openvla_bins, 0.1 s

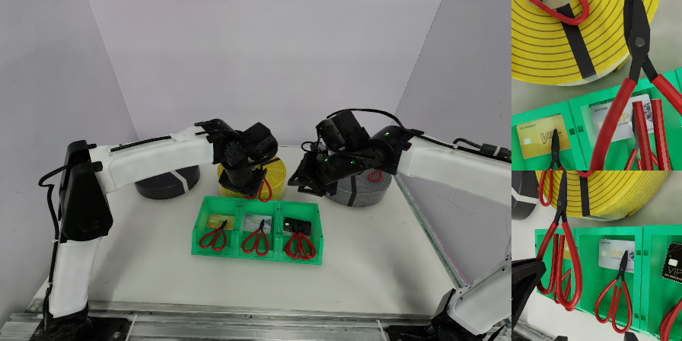R 103 35 626, -54 33 77, 79 51 34, 30. L -26 50 685, 10 40 91, 93 28 -23, 8. Camera 662, 1 -76 -65

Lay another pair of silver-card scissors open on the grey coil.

128 128 128 128 128 128 83 128 128 128 128 128 128 0
